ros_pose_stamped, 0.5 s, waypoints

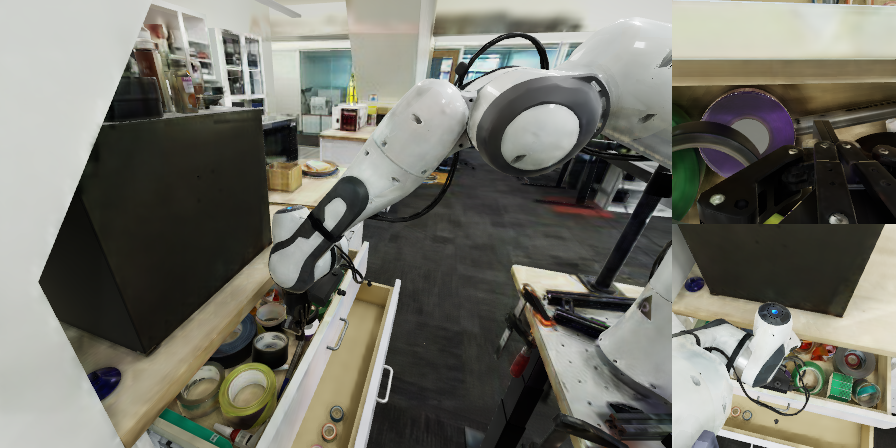R 656 16 -117, -9 12 -99, 3 99 12, 0. Camera 420 471 469, 27 -85 -45, -95 -32 3
pose: {position: {x: 0.6559, y: 0.0160, z: -0.1166}, orientation: {x: -0.011, y: -0.997, z: -0.059, w: 0.045}}
gripper: {position: 0.0000}

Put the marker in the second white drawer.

pose: {position: {x: 0.6585, y: 0.0132, z: -0.0952}, orientation: {x: 0.254, y: -0.964, z: -0.066, w: 0.038}}
gripper: {position: 0.0180}
